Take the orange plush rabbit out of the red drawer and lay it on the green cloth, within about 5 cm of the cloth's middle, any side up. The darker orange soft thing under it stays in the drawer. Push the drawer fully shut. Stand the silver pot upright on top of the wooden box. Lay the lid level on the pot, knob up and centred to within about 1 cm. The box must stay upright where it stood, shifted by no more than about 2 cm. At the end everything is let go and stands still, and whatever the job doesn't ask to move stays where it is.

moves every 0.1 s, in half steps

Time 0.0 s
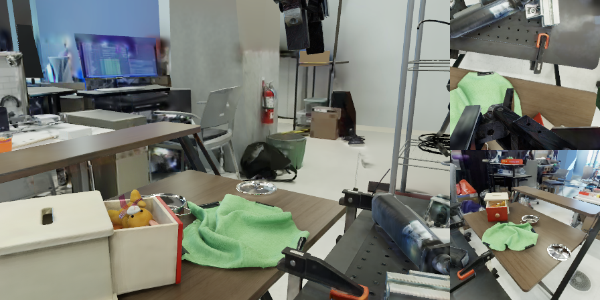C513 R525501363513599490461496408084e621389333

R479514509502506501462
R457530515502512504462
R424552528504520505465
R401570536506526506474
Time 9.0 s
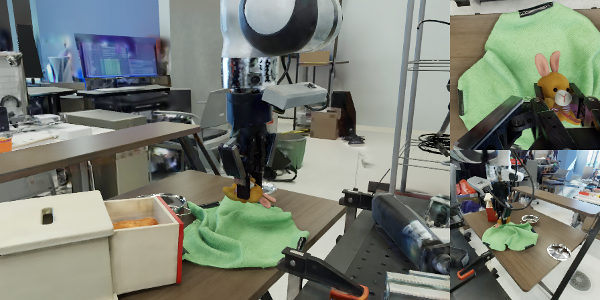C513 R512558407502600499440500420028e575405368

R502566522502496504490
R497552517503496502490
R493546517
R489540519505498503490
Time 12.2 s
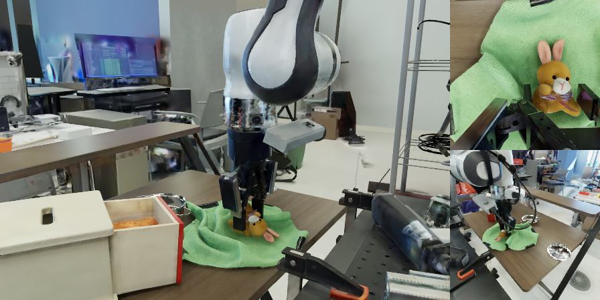C513 R512572410500600500441501419050e567414374

R504498498
R505500496
R505500496
R505500496
R504500498
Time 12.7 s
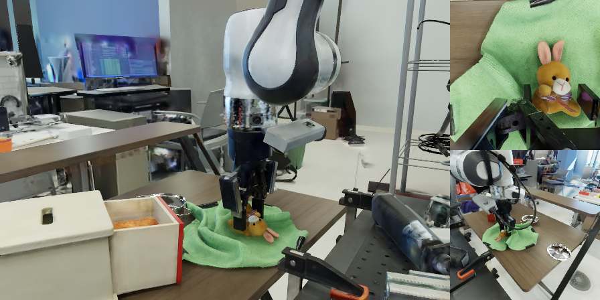C513 R512572410501600500441501419050e567414374

R504498498
hold
hold
hold
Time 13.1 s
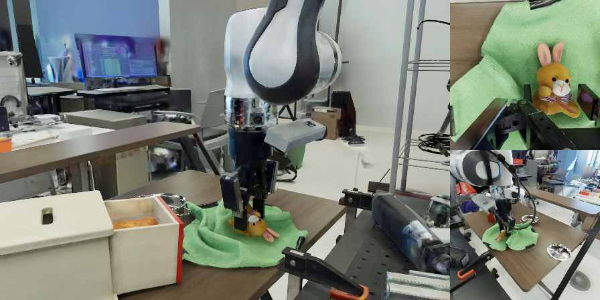C513 R512572410501600500441501419050e567413374

hold
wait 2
R510472494
R519444488
R515418478502486504500
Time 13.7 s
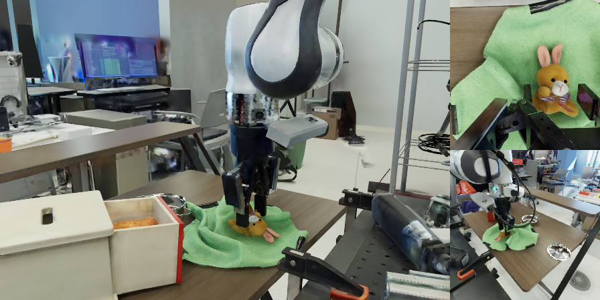C513 R513569409501600500442501419050e569411373

R506404469503472506500
R491420467505458512500
R480442470505450512500
R473468478504446514500
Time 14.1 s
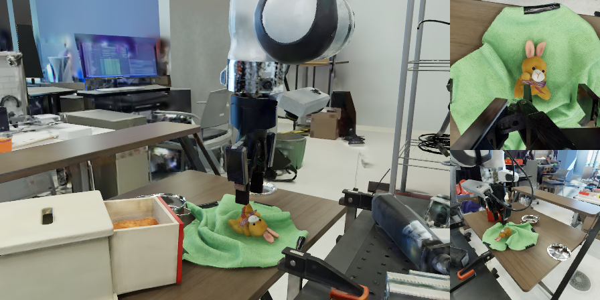C513 R511557404497600502457500410050e576404367

R464486486506444515500
R457496491505444516500
R451502493504442518500
R447504493503442520500
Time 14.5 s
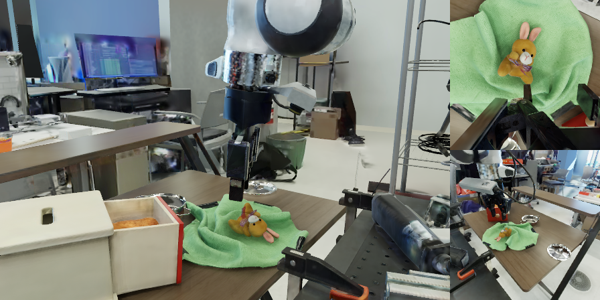C513 R506555401490600502483500401050e578403368

R444508493503442520500
R440514492500444521500
R438518492499444522500
R432522489496444523500
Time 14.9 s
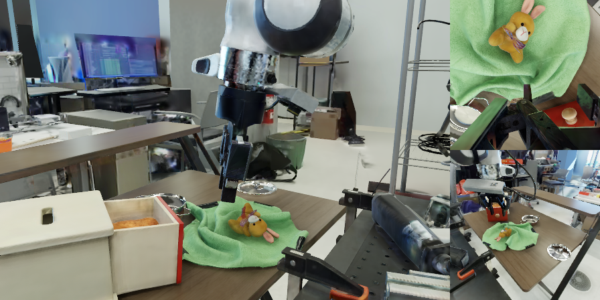C513 R501554397484599498511500401050e580404372

R429528487495444525500
R433548476494450527500
R435566465492456530500
R446562469492468526500
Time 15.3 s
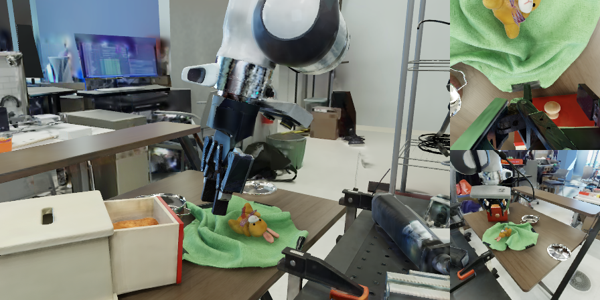C513 R496559392477597491535500406050e579409380

R435558465493482521500
R423550466494492519500
R409534469496496516500
R406524472498496512500
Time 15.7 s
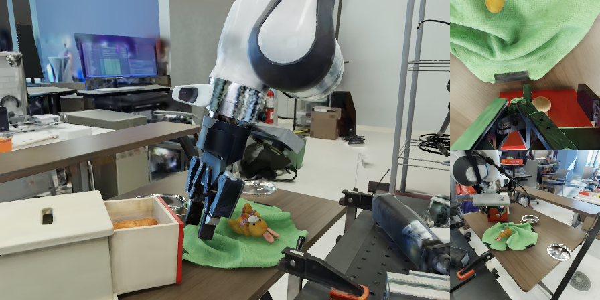C513 R490565385472595486541499409050e575415385

R403516480498500512500
R403512484498502512500
R403512484497504514500
R403514484496504516500
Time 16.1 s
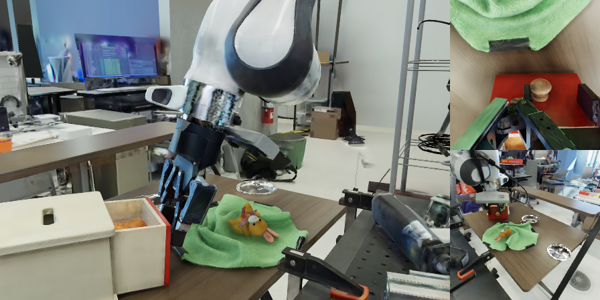C513 R479564381469594485543499410050e570419385

R421516490495506513500
R423516491495506513500
R427514491495506513500
R429512492495506513500
